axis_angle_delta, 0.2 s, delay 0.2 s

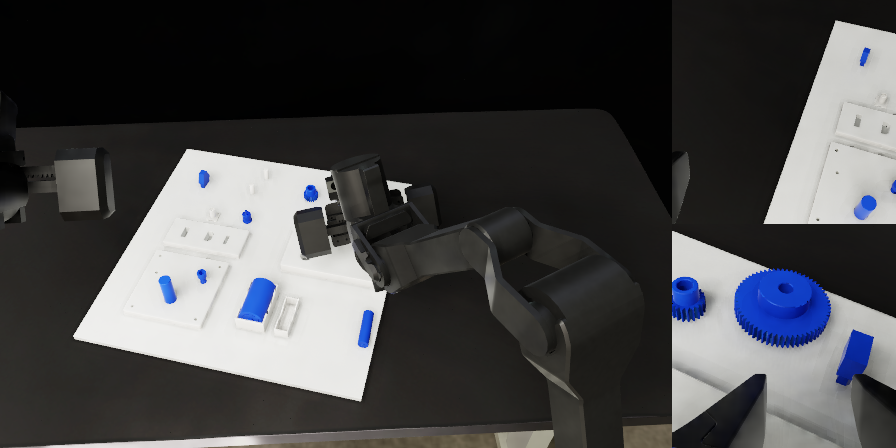R 510 -91 67, 86 0 -51, 8 -99 14, 30. L 357 253 287, 78 1 -63, 0 -100 -2, 86. Camera -120 -10 716, 68 -5 -73, -8 -100 -1

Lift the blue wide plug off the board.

right position: 2.1 -2.8 -1.1; rotation: 0.52 -0.58 -0.63 15.0; gripper: 2.9
left position: 0.0 0.0 0.0; rotation: -0.25 -0.90 0.36 0.1; gripper: 8.6
